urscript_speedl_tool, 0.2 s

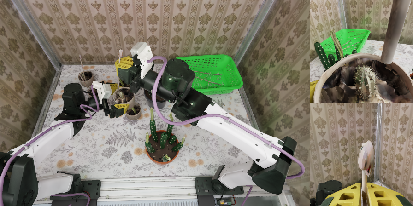R -98 367 366, -86 -11 49, 49 1 87, 4. L -119 586 398, 92 11 37, 37 1 -93, 82. Camera 840, 1 84 54, 100 -2 0

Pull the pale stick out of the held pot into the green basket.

speedl(in_tool([0.051, 0.105, -0.065, -0.23, -0.26, -0.11]), a=5) # right
rq_move(255) # right
speedl(in_tool([-0.004, -0.002, -0.002, 0.01, 0.01, 0.02]), a=5) # left
rq_move(60) # left
